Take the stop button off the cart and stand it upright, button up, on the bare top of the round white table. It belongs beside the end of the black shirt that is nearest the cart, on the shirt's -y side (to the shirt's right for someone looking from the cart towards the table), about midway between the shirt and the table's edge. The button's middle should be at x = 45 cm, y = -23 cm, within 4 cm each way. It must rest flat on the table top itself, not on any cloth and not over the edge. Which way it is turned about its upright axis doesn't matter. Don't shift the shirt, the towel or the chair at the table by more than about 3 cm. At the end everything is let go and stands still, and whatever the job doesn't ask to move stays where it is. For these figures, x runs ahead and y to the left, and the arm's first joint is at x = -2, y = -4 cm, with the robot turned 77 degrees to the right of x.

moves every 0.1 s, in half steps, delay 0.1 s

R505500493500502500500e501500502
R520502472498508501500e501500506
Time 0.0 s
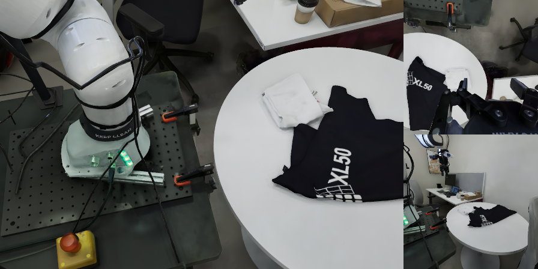C555 R520627441500599513471488595088e424530368

R543506438498518501500e502498513
R568508394497532504500e502498521
R587512349496542504500e504496530
R591516308495552507500e507496537
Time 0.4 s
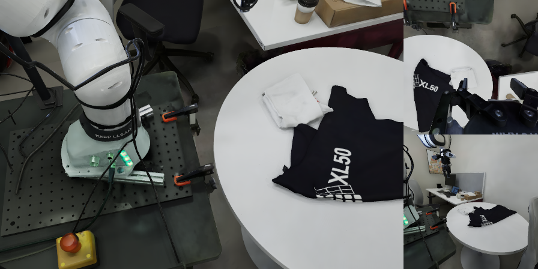C555 R528628429500599512484488598088e424530370

R581518275494560510500e511496539
R563522247493564513500e514496542
R534522225494570514500e517496543
R501524213496574515500e520496544
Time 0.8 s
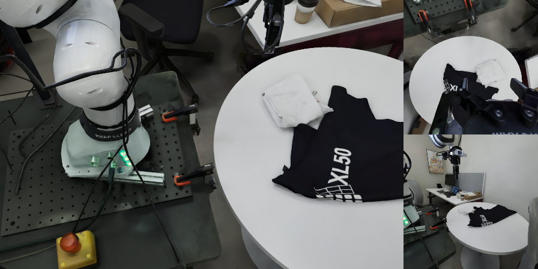C555 R539631398500600510513490599088e425529375

R486516299497550513500e514498531
R459516299499552512500e514498529
R429518292500558513500e515498530
R393522261501570515500e519498533
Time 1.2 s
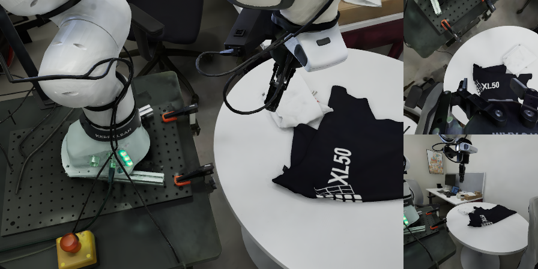C555 R538634362498600509545492589088e428529380

R408516322502554513500e514498524
R387518333503554514500e518498522
R366518346505556513500e520498521
R335522341505562515500e522498525
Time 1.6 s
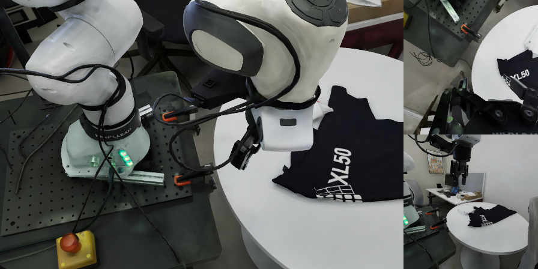C555 R521638329496599512573495568088e431528384

R316522353507566514500e523498524
R317520382508562512500e522498520
R333516414507552510500e518500518
R357514442507542510500e514500515
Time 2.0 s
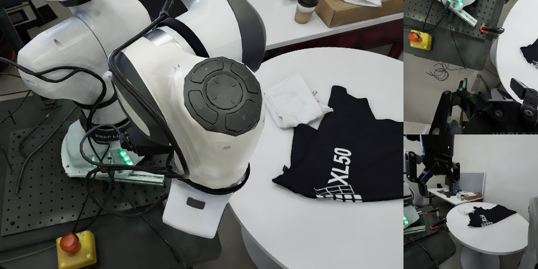C555 R497641309495599516591497542088e434528387

R386510466506532508500e513500512
R421506481505520506500e508500507
R454502494504510504500e504500504
R475498499
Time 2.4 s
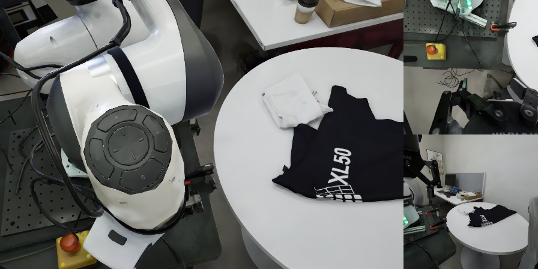C555 R481643303496598519597499526088e435528389

R486496503
R487496502
R487496502
R487496502
R488496499
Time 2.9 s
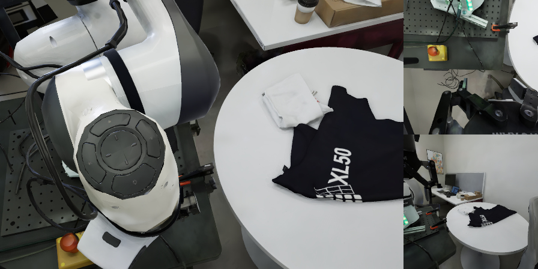C555 R480644303496598520597499525088e436528389

R492496497
R495496498
R498496496
R501496497
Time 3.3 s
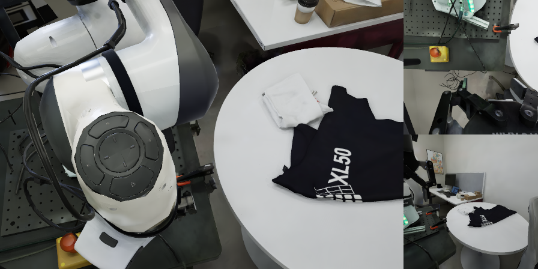C555 R479644303495598520597500525088e436528389

R501496497
hold
hold
hold
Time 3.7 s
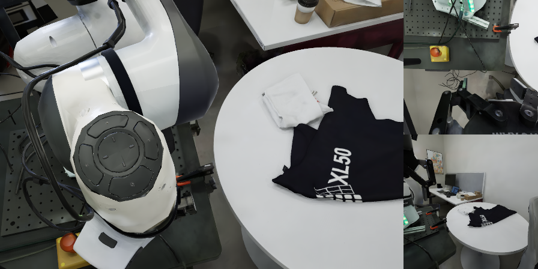C555 R479643303495598520597500525088e436528388

hold
R480516492e504498494
R426556473e512494474
R354608459498502501500e521490449
R293656468e528486423
R341632486e525490434
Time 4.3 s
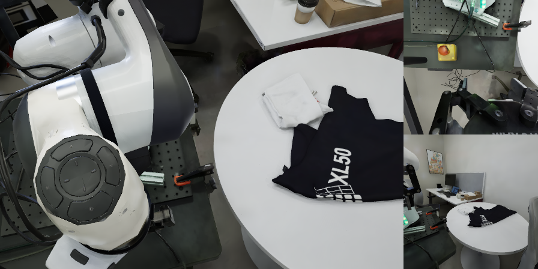C555 R466650299494598520597501525088e437527386

R341636518e521492427
R362620534499496498500e514496430
R388600536496494497500e508498440
R434568529e504500460
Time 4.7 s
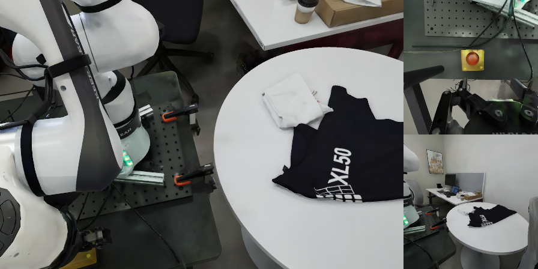C555 R436670301494597522597500524088e439526376

R478536513
R504516500
R512510496
R512508496
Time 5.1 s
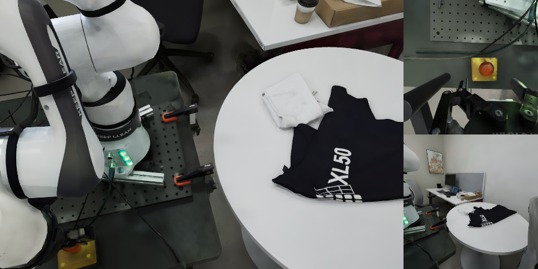C555 R431674303494597522597500525088e440526372

R513508498
R512506501
R510504502
R507502501
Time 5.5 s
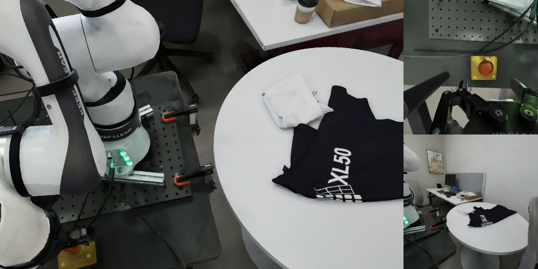C555 R432675303495598520597500526088e440526372

R504500500
hold
hold
hold
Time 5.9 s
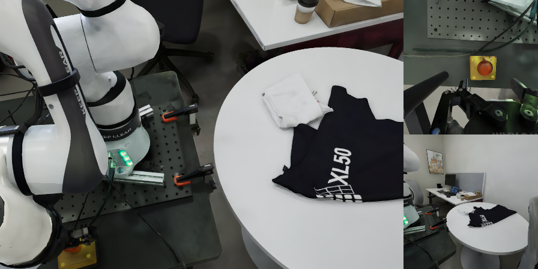C555 R433675303495598519596500526088e440526371

hold
R499514503503502501500
R496532504
R494556510
R492576515
R491586518
R488588517
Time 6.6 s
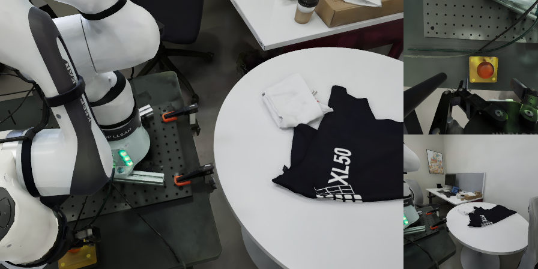C555 R433683305495598518597500526088e442527364

R487578513
R483568511
R484554508
R487542505
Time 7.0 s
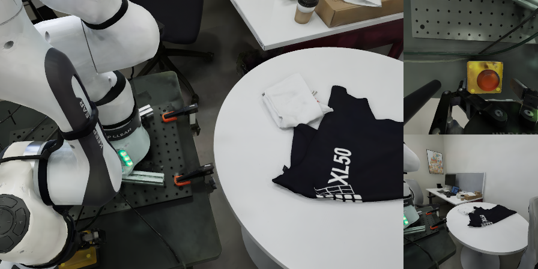C555 R433691307495598519597500525088e446528352

R489528501503500501460
R492518497501502502460
R491510496501502502460
R493508495502502499460
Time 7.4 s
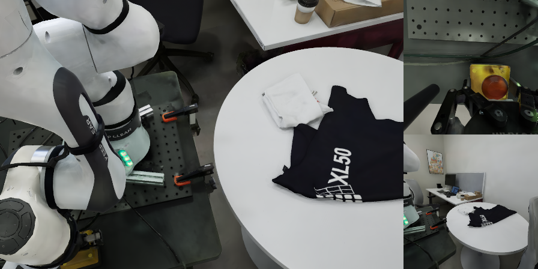C555 R432695308495598520597500526075e448530347

R493508495502502499460
R493508495502502499460
R493508495
R493508495
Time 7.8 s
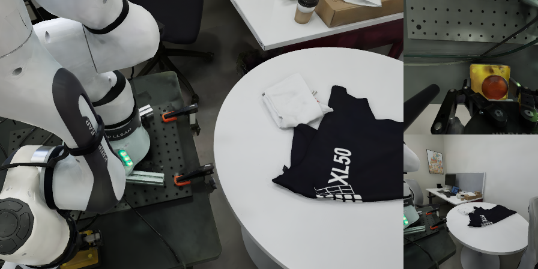C555 R432695308495598520597500525075e448530347

R494508496
R494508496
R496484496
R497460495
R518428491
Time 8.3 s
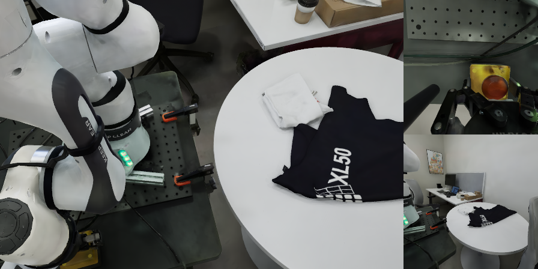C555 R432694308495598520597500526075e448529349

R541400488
R552408487
R549428491
R538454496
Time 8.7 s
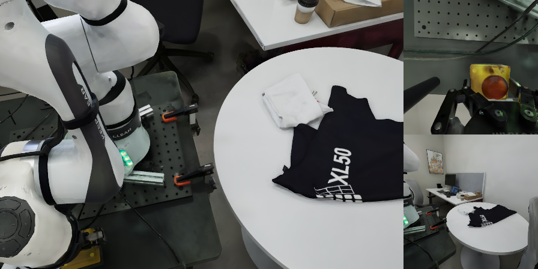C555 R436686305494598521596500527075e445527358

R530474505
R524484508
R524486508
R523484506
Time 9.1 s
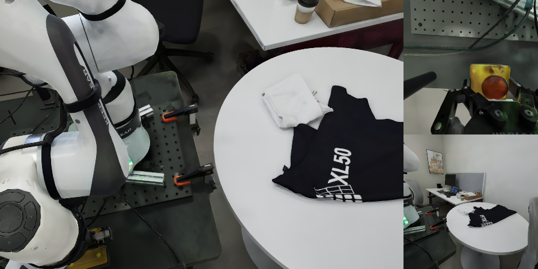C555 R441682304495598519596499527075e443526364

R522484504
R518484504
R512484505
R509486504
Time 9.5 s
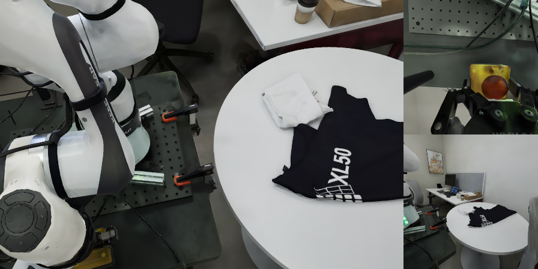C555 R443682304495598519596500527075e443526364

R507486505
R507486505
R507486505
R506488504
R505490502
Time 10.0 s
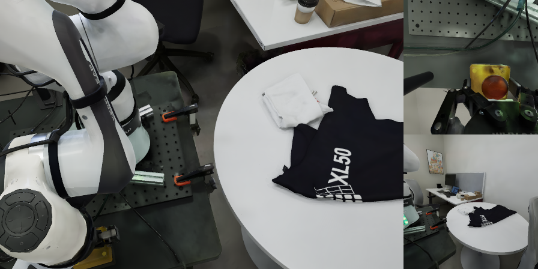C555 R443681305495598520597500526075e443526365

R503494501
hold
hold
hold
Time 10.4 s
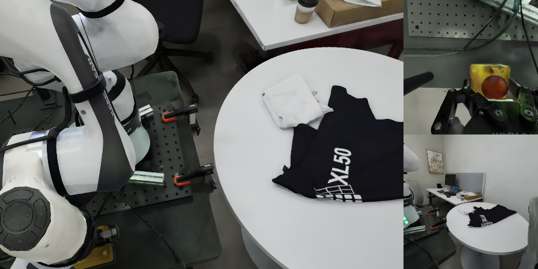C555 R444680305495598520597500525075e442526367

R498504501
R498504501
R498504501
R498504501
R498504501
R498504501
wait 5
R500500496
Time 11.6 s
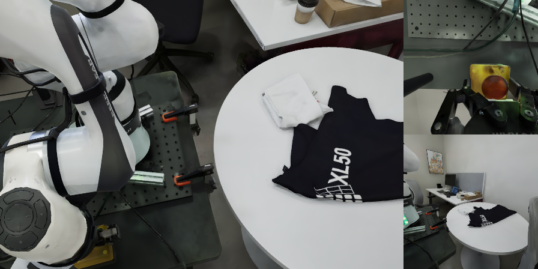C555 R444680306495598521597499524075e442526367

R500500496
R523498493498492501490
R548498489498484501490
R574496487498476501490
R592496487498472501490
R585496486498474501490
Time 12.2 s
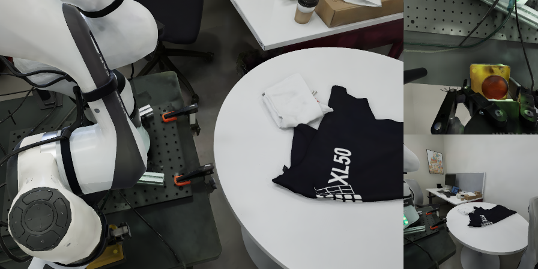C555 R452680305494598520594499534075e444526366

R586498488499474503490
R586498488499476503490
R591498490499474503490
R567500491499482503490
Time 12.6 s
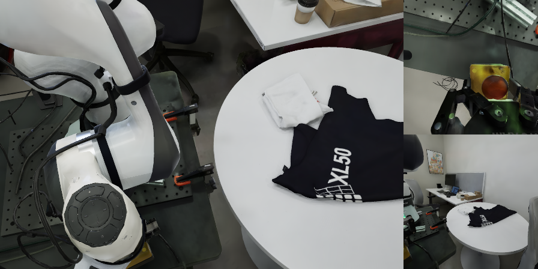C555 R466679304491598519589499546075e447526364

R569500494499482503490
R572502495499480503490
R586500497499478503490
R567502495501482502490
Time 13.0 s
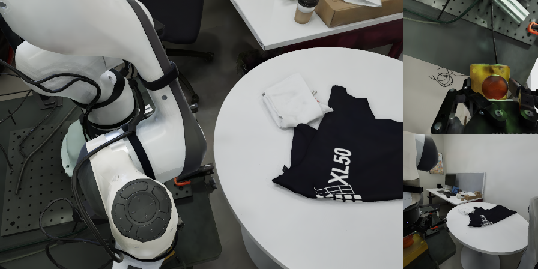C555 R475679304489598517584500554075e451526363

R571502498501482502490
R573504499501482502490
R586504501501478502490
R568504502501482502490
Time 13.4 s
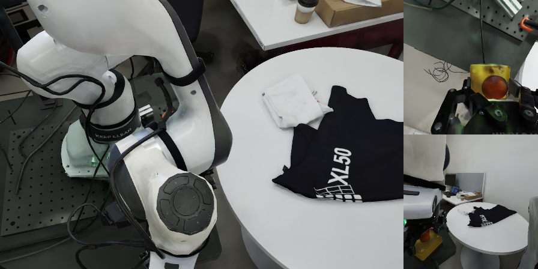C555 R487680305488598516578500562075e455527361

R572506504502482504490
R576508504502480504490
R588508505502478504490
R567506504502484504490
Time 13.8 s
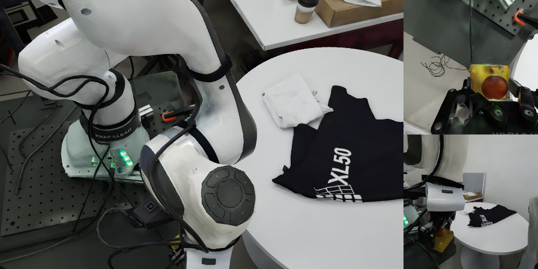C555 R498680306486598514572500570075e460528359

R571510507502484504490
R572512510502484504490
R585512513502482504490
R568510510502486504490
